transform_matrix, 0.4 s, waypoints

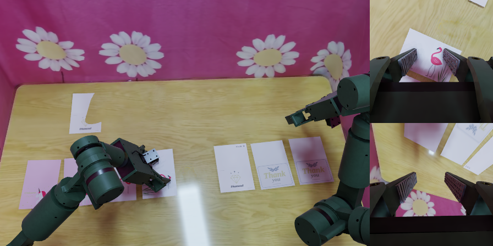R 472 -316 112, 34 15 -93, -41 91 0, 61. L 380 74 17, 16 -36 -92, -91 -41 0, 60. Camera 54 36 929, 46 -4 -89, -10 -100 0
right matrix: -0.845 -0.409 0.344 0.472 -0.381 0.912 0.151 -0.316 -0.376 -0.004 -0.927 0.112; gripper: 0.061
left matrix: 0.377 -0.913 0.157 0.380 -0.840 -0.409 -0.356 0.074 0.389 0.002 -0.921 0.017; gripper: 0.060

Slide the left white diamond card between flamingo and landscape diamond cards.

right matrix: -0.846 -0.409 0.343 0.472 -0.380 0.913 0.151 -0.316 -0.375 -0.002 -0.927 0.112; gripper: 0.060
left matrix: 0.379 -0.912 0.159 0.376 -0.838 -0.411 -0.359 0.085 0.392 0.003 -0.920 0.052
